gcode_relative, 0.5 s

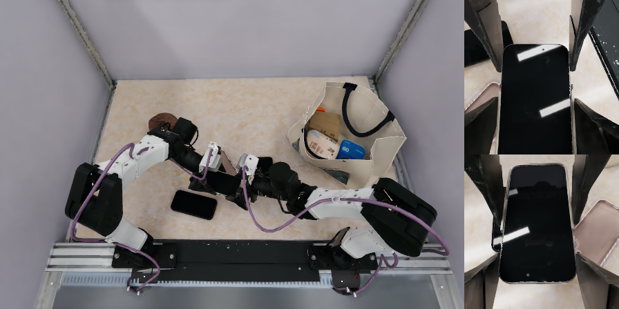R 191 26 122, 30 92 -26, 94 -33 -7, 74. L 206 71 131, -30 -83 -48, -94 33 1, 75. Camera -163 -5 955, 49 4 -87, 1 -100 -4

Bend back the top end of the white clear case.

T1 G91 G1 X0.4 Y-0.6 Z-0.4 A-0.7 B-1.9 C0.1 S85.1
T2 G91 G1 X-0.1 Y0.0 Z0.1 A0.0 B0.1 C0.0 S59.8
